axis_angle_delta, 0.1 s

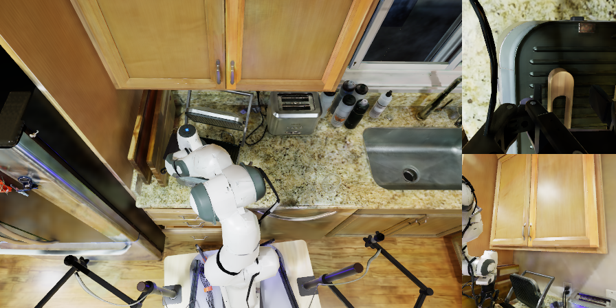R 537 168 119, 8 6 -99, 93 -36 5, 51. Camera -130 57 1438, 46 -6 -88, -13 -99 0

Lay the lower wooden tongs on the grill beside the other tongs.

position: -1.1 -0.2 4.5; rotation: -0.13 0.94 -0.33 0.3; gripper: 5.0
